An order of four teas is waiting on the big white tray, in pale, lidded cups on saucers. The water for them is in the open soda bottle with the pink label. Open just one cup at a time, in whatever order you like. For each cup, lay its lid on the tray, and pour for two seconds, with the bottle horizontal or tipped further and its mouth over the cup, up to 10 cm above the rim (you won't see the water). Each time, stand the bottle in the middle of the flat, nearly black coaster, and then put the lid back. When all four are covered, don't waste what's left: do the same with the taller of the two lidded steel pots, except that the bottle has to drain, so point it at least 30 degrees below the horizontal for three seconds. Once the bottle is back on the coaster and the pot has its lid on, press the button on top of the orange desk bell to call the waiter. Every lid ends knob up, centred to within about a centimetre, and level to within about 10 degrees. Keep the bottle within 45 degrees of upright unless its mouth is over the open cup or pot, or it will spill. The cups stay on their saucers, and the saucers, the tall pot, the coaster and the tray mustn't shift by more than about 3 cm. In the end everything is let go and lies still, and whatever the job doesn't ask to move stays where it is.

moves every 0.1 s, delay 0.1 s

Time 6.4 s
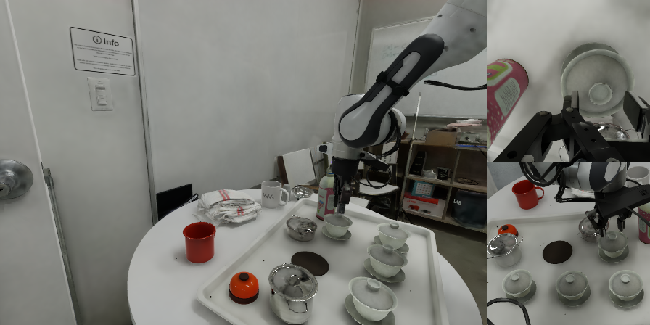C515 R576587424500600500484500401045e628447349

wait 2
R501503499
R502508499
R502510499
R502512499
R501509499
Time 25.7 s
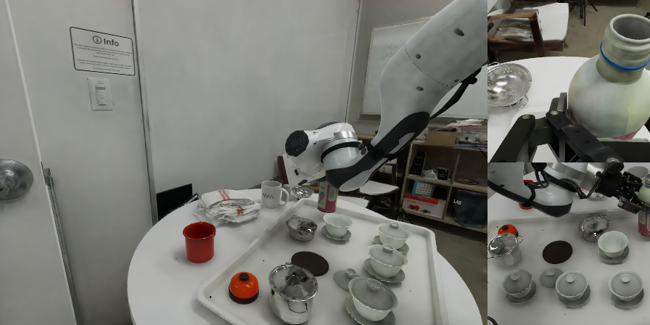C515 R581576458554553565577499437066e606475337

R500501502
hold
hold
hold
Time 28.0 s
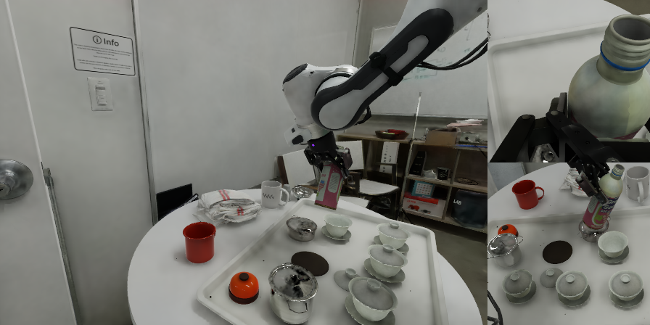C515 R572561427547584526564487425066e616449335

R494543468486503511490
R492542468485503512490
R491537470483502515490
R490532472481501517490
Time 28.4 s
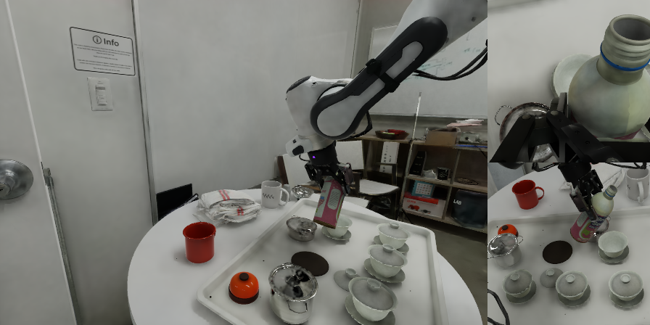C515 R570572418541590512562482424066e617451339

R490530475479500519490
R490530477478500520490
R490530480478500521490
R490530481479500521490
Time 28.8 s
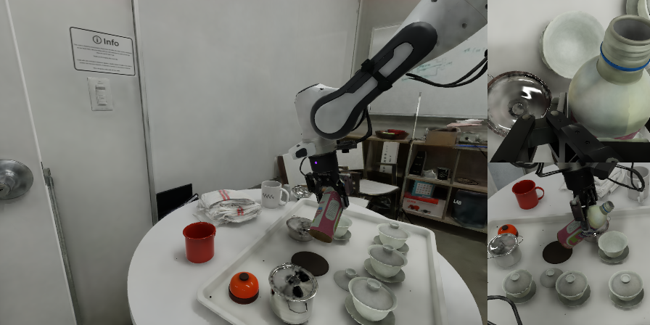C515 R567581411524596490565476428066e621452346

R492523486485500516490
R491518488485500516490
R489514487484500517490
R487508487481500519490
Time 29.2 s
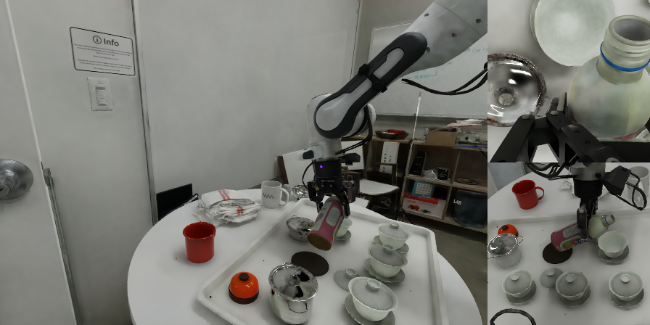C515 R566586408510596473569474432066e627455354

R489504489479500519490
R491499491478500519490
R491496493478501520490
R491494493479501519490
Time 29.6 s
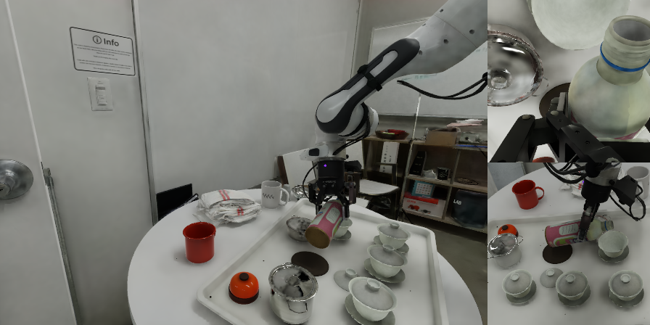C515 R564585406494589454573473438066e633458361

R491493493480500518490
R491494494484500515490
R490496494487500512490
R490499494491500508490
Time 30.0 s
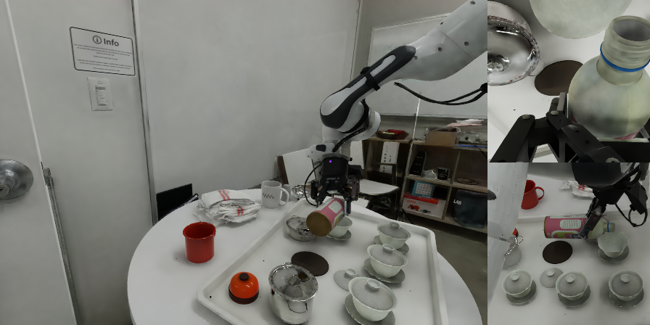C515 R564582406482578440577473442066e638463367

R491502493495500506490
R491503492497500504490
R492503492497500503490
R494503492498500502490
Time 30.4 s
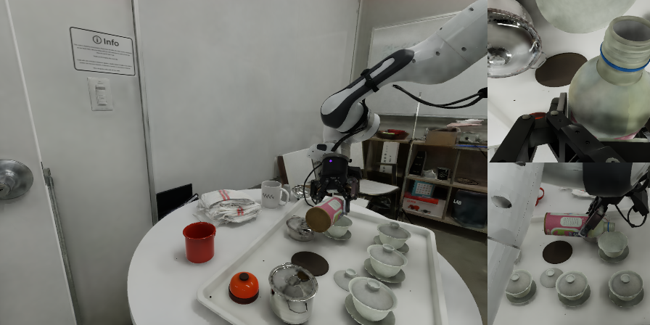C515 R563582406480576438578474443066e639465369

R495504493498500502490
R496504494
R498504496
R499502497
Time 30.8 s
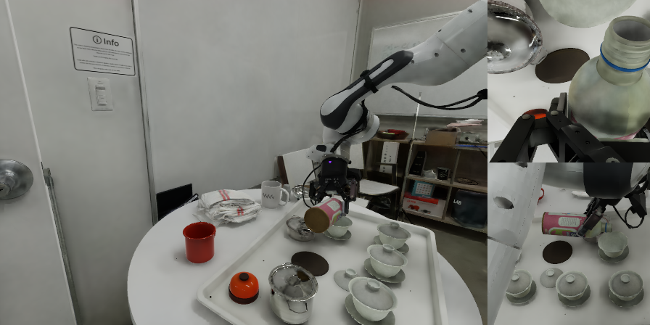C515 R562582404478574437578474443066e639465369

hold
hold
hold
R502499502
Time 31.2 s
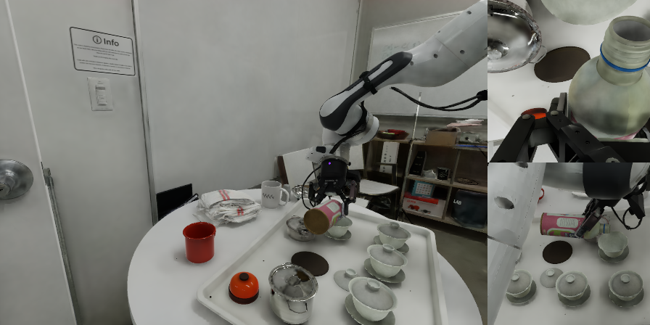C515 R562583403478574436578474443066e638466369

R502499501
hold
hold
hold
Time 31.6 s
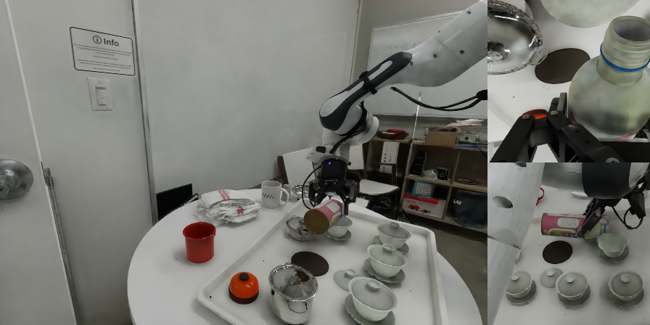C515 R562583404478574437578474443066e638466369

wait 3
R501502500503500497490
R501505500506500495490
R502509501512501490490
R502513501517501486490
R505514501521501482490
R508512500523500480490
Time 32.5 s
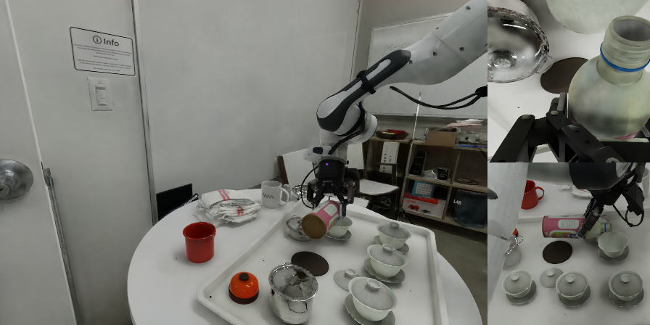C515 R561586405485583446576474440066e634463365

R511508502524500479490
R513506504524501480490
R514502506524501480490
R515499507524501481490
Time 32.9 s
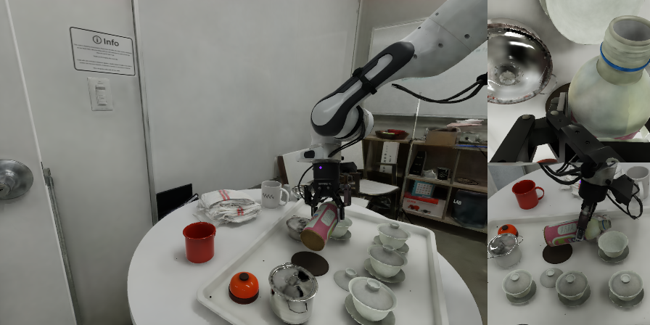C515 R562588406501593463572474436066e627459357

R516491508525501481490
R515485508525501481490
R514477508525501481490
R513472508525500482490
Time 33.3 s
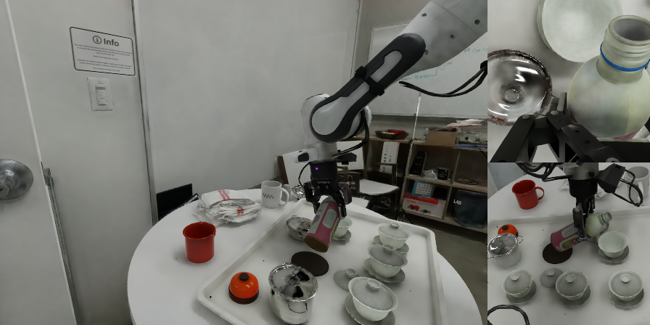C515 R565584410522597487566476429066e621454347

R511471506524500483490
R510471503524499483490
R503474493523497483490
R495476484523495484490
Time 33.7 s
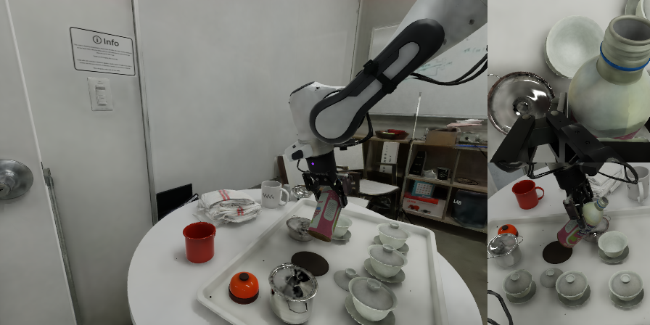C515 R566576412535593507564482425066e617451338

R485484474523493485490
R478491468524491486490
R484498475518493489490
R482507477519492489490
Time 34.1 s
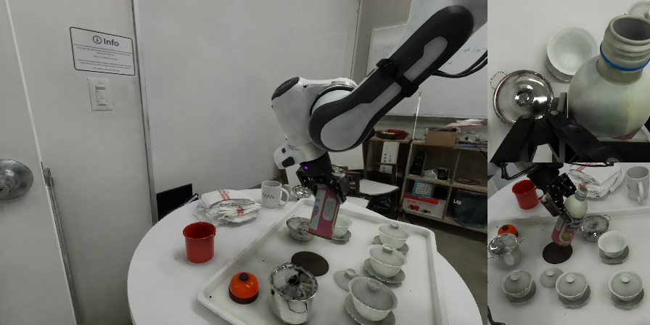C515 R559570402548582531567489427066e611451325

R481514482520492488490
R484514490517493490490
R480518490518493490490
R478518493518492490490
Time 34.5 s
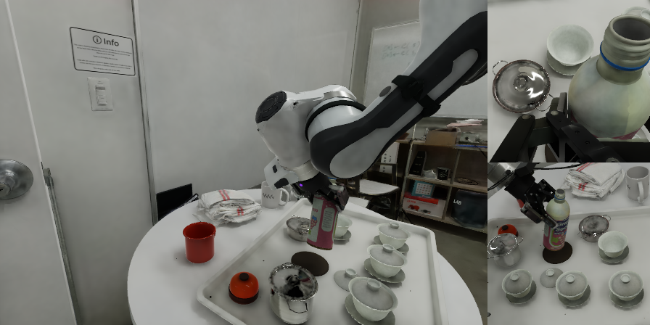C515 R556572394553572545571492430066e606455316

R479516497517493491490
R481519499517493492490
R484520502515494493490
R487520505514494494490
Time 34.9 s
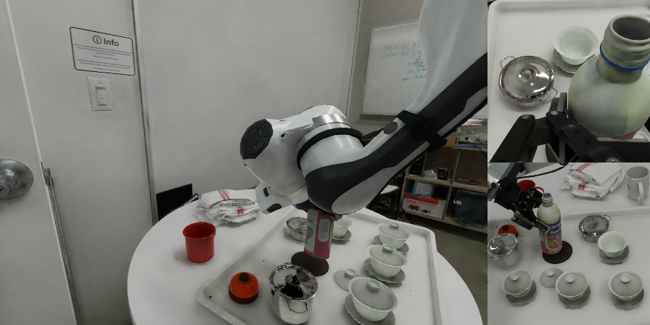C515 R552575391555562556574495433066e602463311

R490516507511496496490
R492515507509496497490
R493514507507497498490
R494514507506497498490
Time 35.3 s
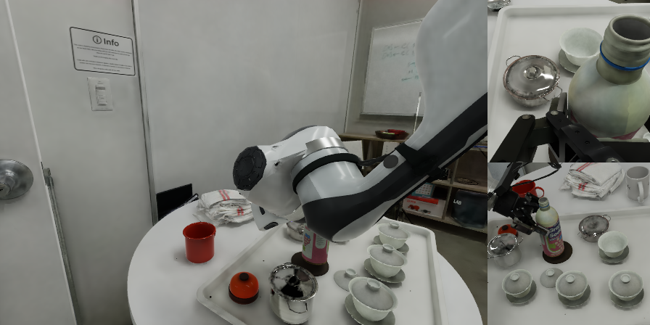C515 R550578391555557561576496435066e600469308

R494515506506497498490
R494516505506497498490
R495514504506498499490
R495512504505498499490
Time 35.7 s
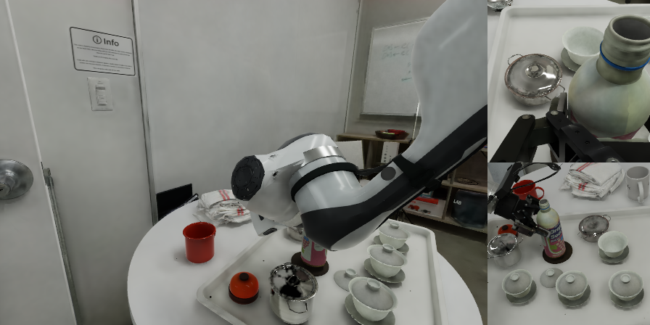C515 R550580392556555562576496436066e600471308

R496509504505498499490
R496507504504498499490
R496507504504498499490
R497507504504498499490
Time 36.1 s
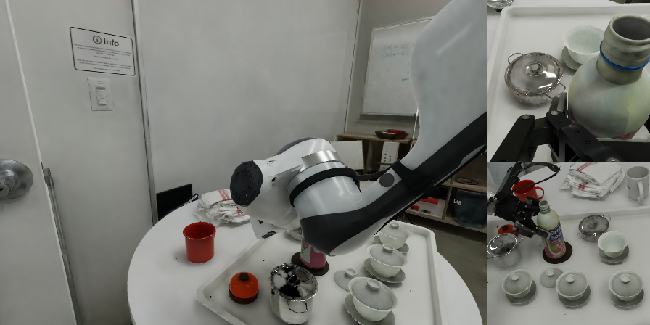C515 R550581392556554563576497436066e599473308

R497507503503498500490
R498507501
R499504500
R499502499
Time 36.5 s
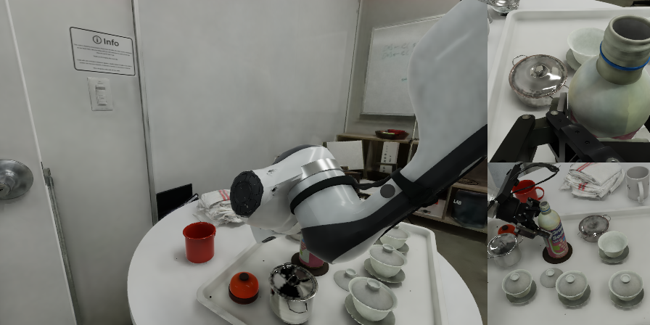C515 R549583393555551566578498437066e599475308

hold
hold
hold
hold
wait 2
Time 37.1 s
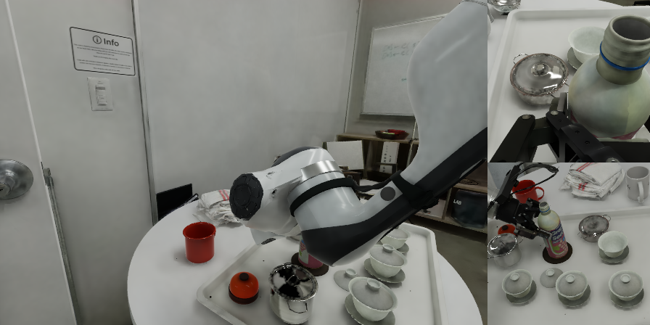C515 R549583393555551566578498437066e599476308

hold
R500500499499500500518
R500501499499500500518
R500500499500500500518
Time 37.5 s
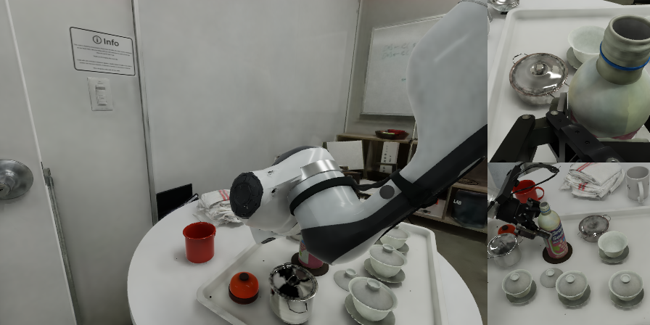C515 R549583393555552566577498437072e599475309

R500500500500500500512
R495495492
R489490485
R483485473498501501500
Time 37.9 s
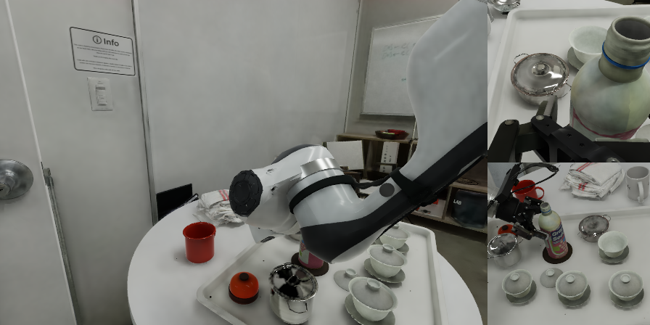C515 R548582392554552566578499437084e599475308

R481481463497501502500
R486484468
R495490465495503504500
R502497464492505507500
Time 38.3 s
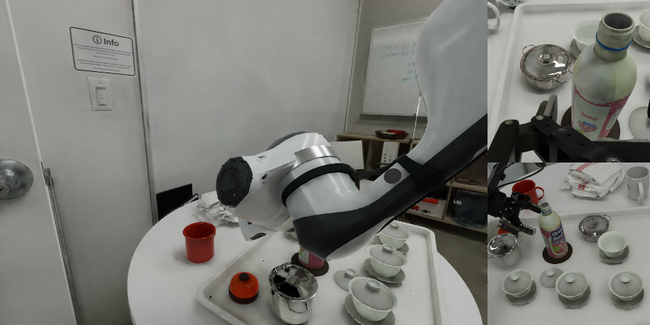C515 R541577384551556565578500438084e600471307

R512502458488507511500
R518504452484508515500
R526503449482508518461
R532500448480508520461
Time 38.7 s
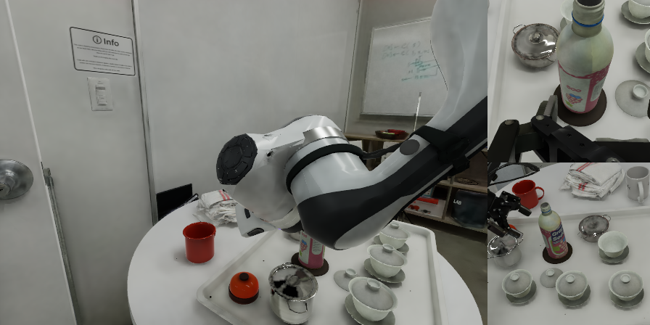C515 R540578373547569556575502434081e603462306

R540499453479509520464
R546498457479509520474
R551503470479509520484
R552508480479509520493
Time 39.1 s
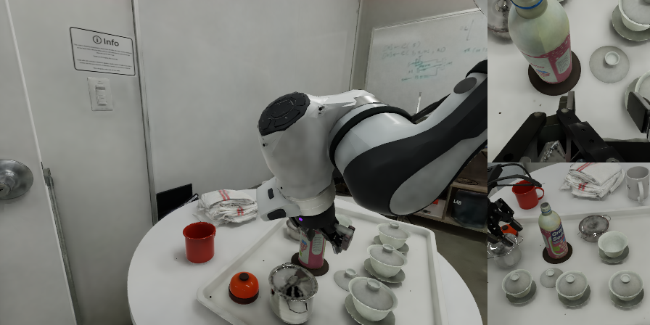C515 R547578363534586539571504429045e611446309

R551517495479509520500
R547524507479508520500
R536519508485506514500
R529523514486505513500
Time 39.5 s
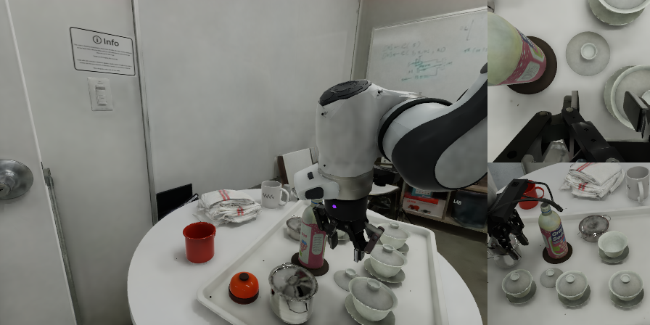C515 R557582363520596522565503424045e619436316

R522525514486505513500
R517523511488504512500
R516525515490504510500
R514526514493503507500
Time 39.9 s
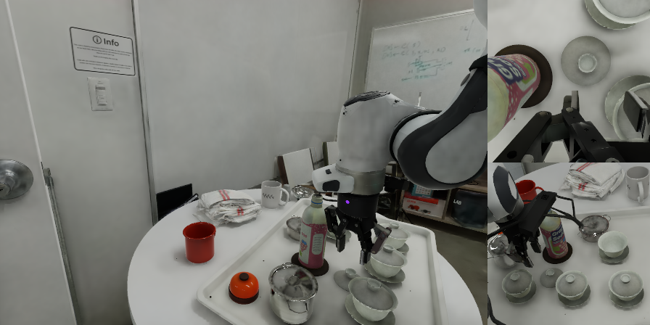C515 R562588368509599509561502421045e623436326

R510528511494502506500
R508528508495502505500
R508527507495502504500
R507522505497501502500
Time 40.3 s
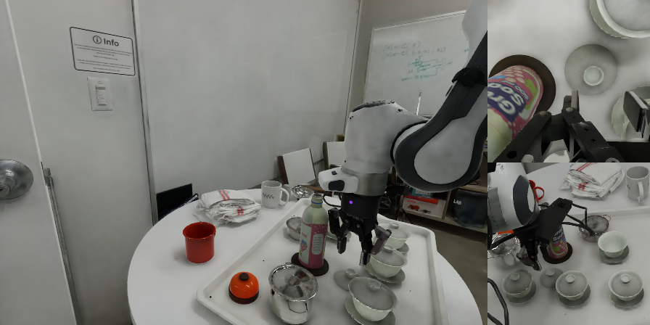C515 R564592371503600503560501420045e625438333

R506520505
R504519505498501501500
R503520504
R504521506
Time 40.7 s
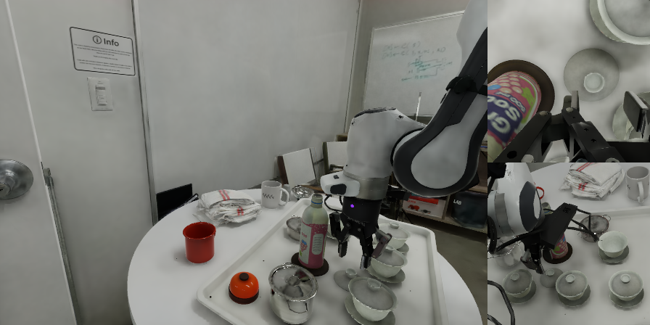C515 R565595372501600501559500419045e624439336

R504522508
R503520507
R502517506
R502515505
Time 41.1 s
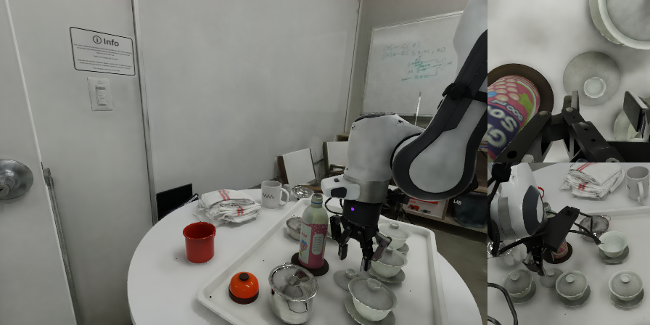C515 R566597372501600501559500419045e624441337

R502513505
R502513505
R502512505
R502512505
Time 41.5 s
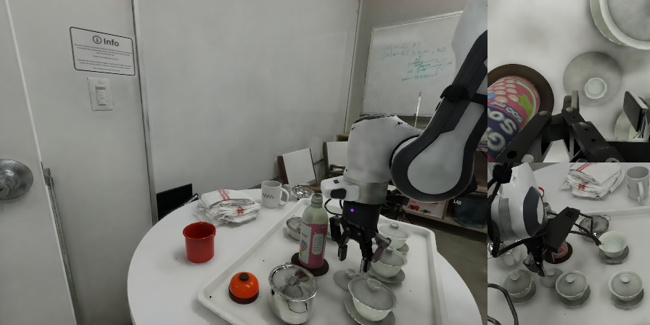C515 R566598372501600500559500419045e623442338

R502509504
R501505504
R500501502
R500498501
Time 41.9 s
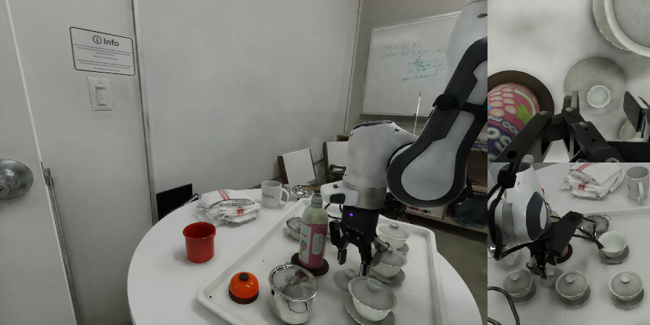C515 R566601374501600500559499419045e622444339

R500497500
R501497499
R501497499
R501497499
R501497499
R501497499
R501497498
R501497498
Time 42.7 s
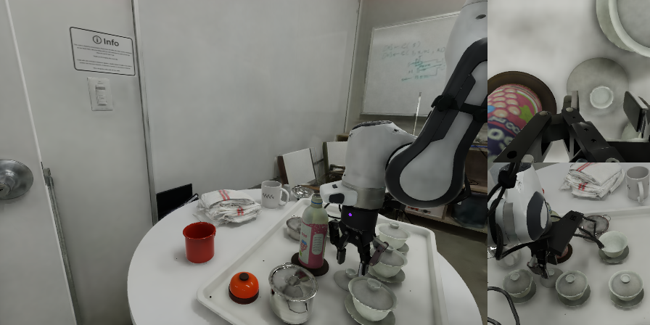C515 R566601374501600500559500419045e622444339

R501498499
R502498499
R502499499
R503499499
R503499498
R503499498
R502499498
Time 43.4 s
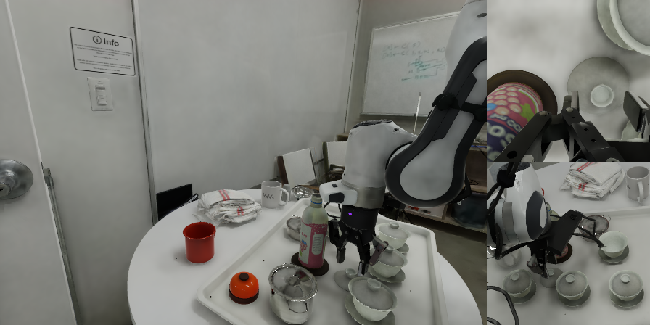C515 R566601374500600500559500419045e622444338

hold
hold
hold
hold
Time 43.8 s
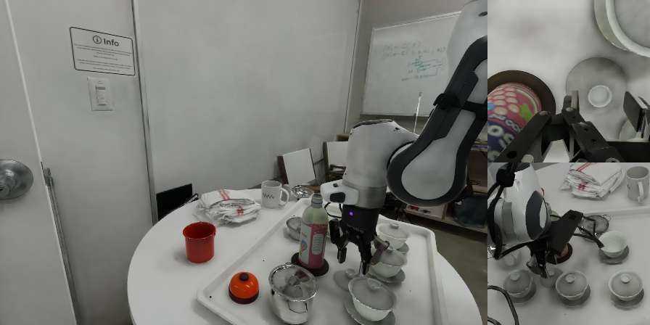C515 R567600374501600500559500419045e622443338

hold
R500504500
R500507500
R499510500
R499512500
R498511501
R498511501
R497510501
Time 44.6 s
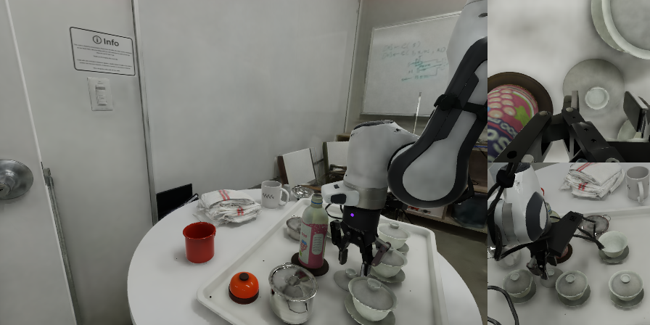C515 R567601373501600500559499419045e622444338

R497509502
R496509502
R496509502
R496508502500500501460
R495506503500500502460
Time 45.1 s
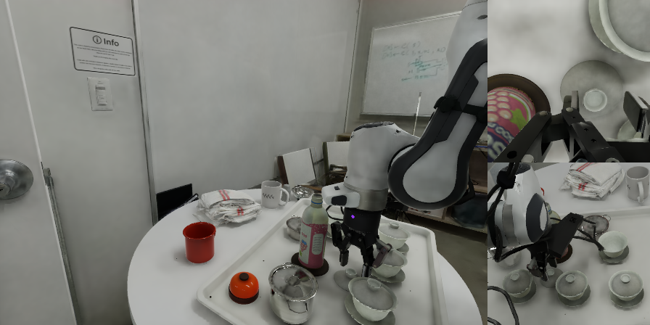C515 R568602373502600500559499419044e622444338

R494504503500500502460
R496502502500500502466
R497501501500500501474
R498501501500500501475
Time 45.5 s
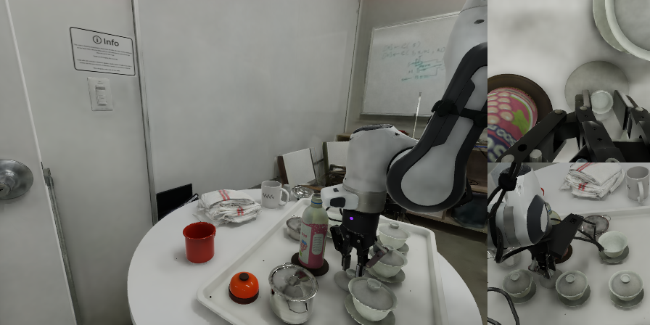C515 R567603373501600500559499419025e621445339

R499500500500500501475
R500498500
R500490500
R500481500
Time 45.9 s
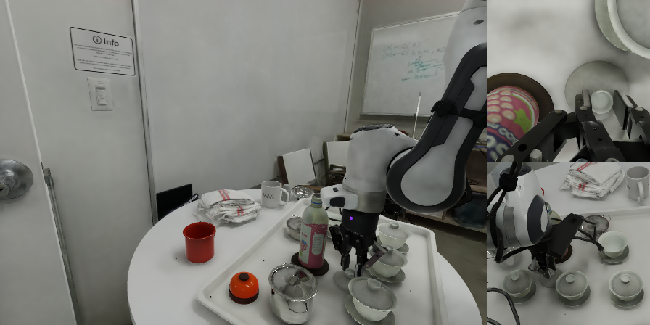C515 R566603374500600500558500419024e622445339

R500467500
R501452499
R504456498
R508464495
